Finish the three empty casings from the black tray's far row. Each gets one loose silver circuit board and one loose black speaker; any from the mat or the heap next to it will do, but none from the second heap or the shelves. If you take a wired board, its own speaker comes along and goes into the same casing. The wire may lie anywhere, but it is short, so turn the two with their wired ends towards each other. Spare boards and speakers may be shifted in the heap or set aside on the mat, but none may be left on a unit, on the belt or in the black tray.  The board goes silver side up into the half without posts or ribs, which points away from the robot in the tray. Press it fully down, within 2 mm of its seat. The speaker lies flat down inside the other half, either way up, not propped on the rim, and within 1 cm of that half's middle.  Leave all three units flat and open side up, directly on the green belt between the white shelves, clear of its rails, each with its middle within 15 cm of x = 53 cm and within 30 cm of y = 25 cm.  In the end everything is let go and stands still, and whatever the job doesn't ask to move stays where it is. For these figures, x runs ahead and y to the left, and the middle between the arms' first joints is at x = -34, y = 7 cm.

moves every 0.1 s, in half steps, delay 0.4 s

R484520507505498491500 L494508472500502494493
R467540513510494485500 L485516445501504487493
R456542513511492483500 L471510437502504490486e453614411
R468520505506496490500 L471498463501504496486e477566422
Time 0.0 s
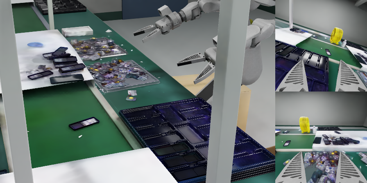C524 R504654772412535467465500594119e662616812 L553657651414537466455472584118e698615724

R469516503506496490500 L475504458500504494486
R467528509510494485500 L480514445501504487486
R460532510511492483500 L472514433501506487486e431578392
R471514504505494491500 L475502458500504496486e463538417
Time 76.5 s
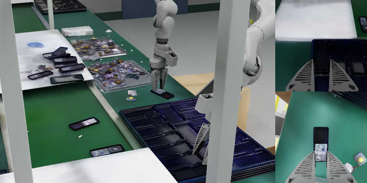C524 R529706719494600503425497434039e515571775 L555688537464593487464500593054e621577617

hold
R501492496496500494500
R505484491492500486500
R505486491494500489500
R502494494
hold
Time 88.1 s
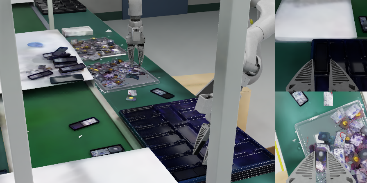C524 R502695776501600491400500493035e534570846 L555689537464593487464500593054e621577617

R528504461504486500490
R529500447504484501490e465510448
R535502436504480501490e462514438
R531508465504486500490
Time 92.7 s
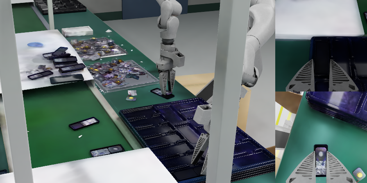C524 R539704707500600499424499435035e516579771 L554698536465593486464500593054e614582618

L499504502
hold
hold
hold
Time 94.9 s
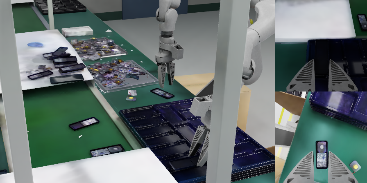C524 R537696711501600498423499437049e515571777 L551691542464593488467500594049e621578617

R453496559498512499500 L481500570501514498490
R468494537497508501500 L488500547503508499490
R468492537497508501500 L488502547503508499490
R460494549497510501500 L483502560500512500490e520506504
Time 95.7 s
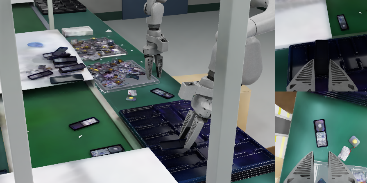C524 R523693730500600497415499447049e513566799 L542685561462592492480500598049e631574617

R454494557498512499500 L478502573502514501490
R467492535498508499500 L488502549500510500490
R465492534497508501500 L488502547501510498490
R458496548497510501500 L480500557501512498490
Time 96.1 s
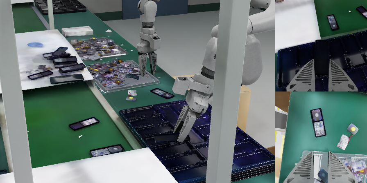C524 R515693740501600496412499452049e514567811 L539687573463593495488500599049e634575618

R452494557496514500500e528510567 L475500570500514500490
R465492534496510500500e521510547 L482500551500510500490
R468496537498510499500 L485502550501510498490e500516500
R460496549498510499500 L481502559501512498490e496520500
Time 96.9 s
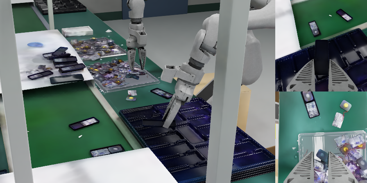C524 R502694759501600494407499463049e522567830 L529685594461592501504501600049e634575618

R453498559496512499500 L477500575500514500490
R467494536496508499500 L487502551503510499490
R465492536497508501500 L492502555503512499490
R460496549497510501500 L491502561500514500490
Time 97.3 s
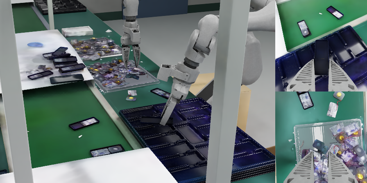C524 R494693768500600494405498470049e526568837 L527687605463593504512500599049e632578618

R450496556497514501500 L489502573498516499490
R465494536497510501500 L495502552501512498490e491520501
R484494513 L497500557501514498490e493520502
R496496500 L508514568500516496490
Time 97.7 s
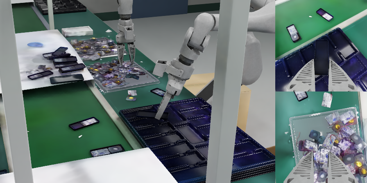C524 R487693778501600492403499475049e531570843 L524687617463593508520499598049e630580618

R496498499 L503510581501518498490
L500504545500512500490
L506504545500512500490
L507504560498516499490
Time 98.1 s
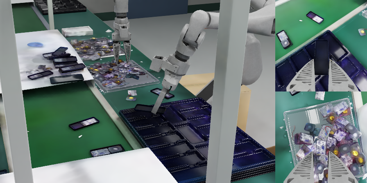C524 R482693784500600491402498480049e534571846 L522687628464593511530500595049e629582617

L508504578498520499490
L506504550498512499490
L504502545500512500490
L509502559501516498490
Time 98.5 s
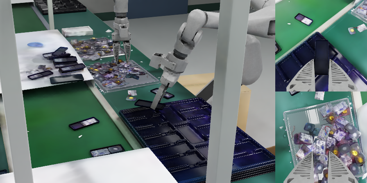C524 R482693784500600491402498481049e534571846 L522688640466593515539499592049e627584617

L510502575500520500490
L503500546498512499490
L505502547498512499490
L505502558498516499490e476500501
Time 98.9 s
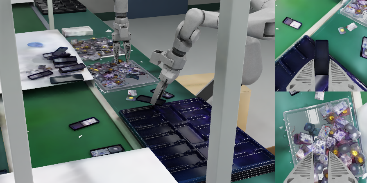C524 R482693784500600491402498480049e534571846 L523688652467593519548499588049e625586618

L509502572500520500490e471500502
L495490545499512502490
L498494551499514502490
Re497490497 L506500562500516500490
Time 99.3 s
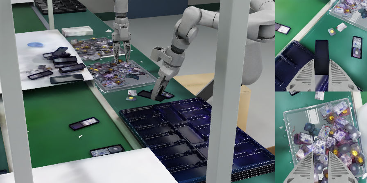C524 R482693784500600491402498480049e534571846 L525689663470593522557499582049e622588618

Re497490497 L508500574500520500490
L505500547500512500490e473492503
L502516544499510502490e471494504
L493524547499512504490
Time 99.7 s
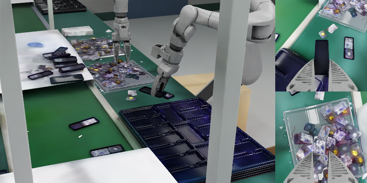C524 R482693784500600491402498480049e534571846 L525689675472593525565499576049e617589618

L497530559499514502490
L494516536499508502490
L496524516
L499536504e486496503
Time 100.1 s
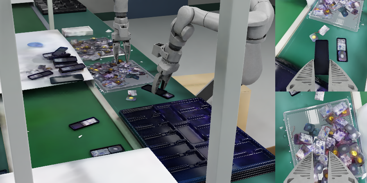C524 R482693784500600491402498480049e533570845 L527692685475593527572499569049e611590619

L498538506e486494503
L487518501
L491516501
L496518500
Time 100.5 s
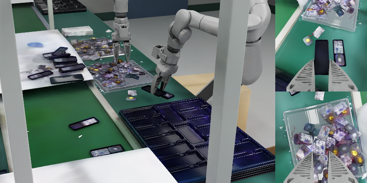C524 R482693784500600491402498480049e533569845 L527698692476593528575499566049e607593621

L497516501
L498512499e491490501
L498510499e492486499
L491502496
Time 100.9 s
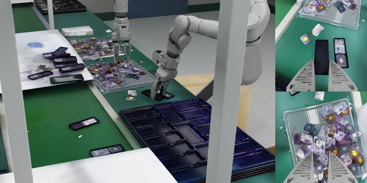C524 R482693784500600491402498480049e533569845 L526703693476593528575499566049e605593621

L494506498
L498510499
L498506499
hold
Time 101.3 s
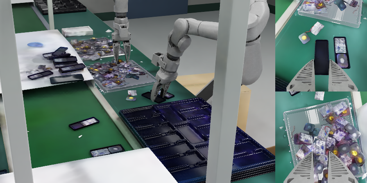C524 R482693784500600491402498480049e533569845 L526705693476593528575500566049e603593622

hold
hold
R502526501512500507500 L501502498500502500514
R504554500525500514500 L501502498500502500513
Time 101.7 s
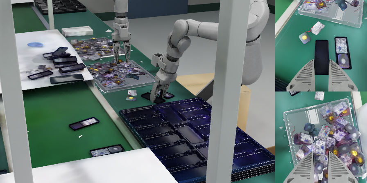C524 R482693784500600491402498480049e533569845 L526706693476593528575500566049e603593622

R512552502521498508500 L505472504500500500511
R514536508510498502500 L509444510
R503518503 L530454527505500504500
R500512500 L544476536509500505500
R500510500 L551492541509500504500e537490488
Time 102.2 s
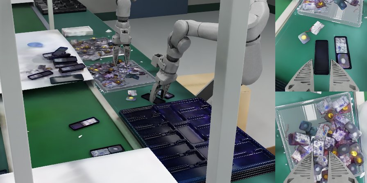C524 R481698783494600500402494481049e529570841 L526706693476593528576500566059e604593622

R500504500 L529496524e517488494
L517494517505502504500
L518496520507502505500
L524502522505500504500
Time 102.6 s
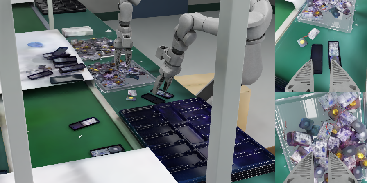C524 R482702784493600502402494480049e527571838 L531699698473591531575500566060e608590620

L521502519
L519502518504500501500
L516500515
L513502510504502501500
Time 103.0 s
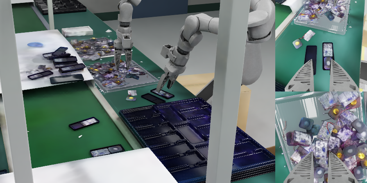C524 R482703784493600502402494480049e527571838 L535698702470589534576500565060e612589619

L512500509
L513500510
L513500511504500501500
L511502511
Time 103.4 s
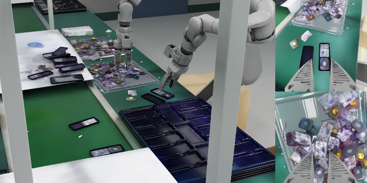C524 R482703784493600502402494480049e527572838 L537698705469588536575500566060e615590619

L507502505
hold
hold
hold
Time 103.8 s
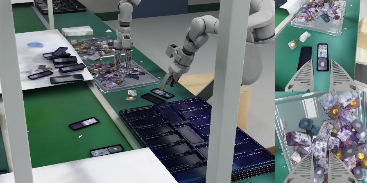C524 R482703784493600502402494480049e527572838 L539698707468587538576500566060e616590618

R500500500500500500493 L496512511
R500500500500500500493 L489522517
R500500500500500500486 L488526519
R500500500500500500486 L490518513
R500500500500500500486 L495516509
R500500500500500500493 L497516503
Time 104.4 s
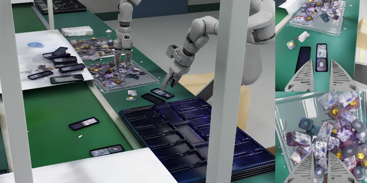C524 R482703784493600502402494480044e527572838 L539699708468587538576499565060e616591619

R500500500500500500493 L500516500
R500500500500500500493 L500514500
L502512501
L503512503
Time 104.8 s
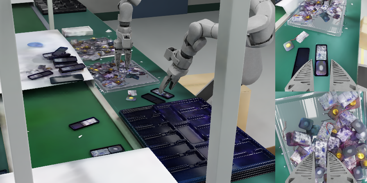C524 R482703784493600502402494480039e527572838 L537703710468587538576499565060e613594620

L501512503
L501510503
L502506501
L502504501
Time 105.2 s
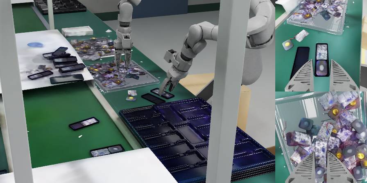C524 R482703784493600502402494480039e527572838 L537705710467587538576500566060e612596620

hold
hold
hold
hold
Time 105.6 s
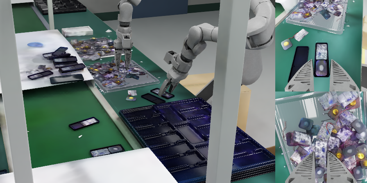C524 R482703784493600502402494480039e527572838 L537707710468587538576500565060e612596620

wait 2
L500500500500500500493
L500500500500500500493
L500500500500500500486
L500500500500500500486
L500500500500500500486
L500500500500500500486
L500500500500500500493
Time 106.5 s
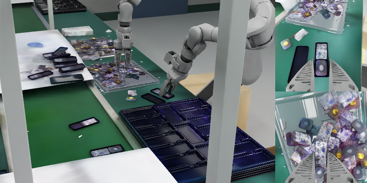C524 R482703784493600502402494480039e527572838 L537707710468587538576499565051e612596620

L500500500500500500493
L494470498500496500493
L489440496500492500490
L491450495498494499490
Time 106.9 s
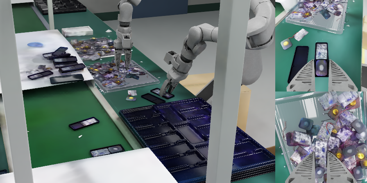C524 R482703784493600502402494480039e527572838 L537707710468587538576499565049e612596620

L472468483498486499490
L453472473498476499490
L443474469497474501490
L443486469500476500490
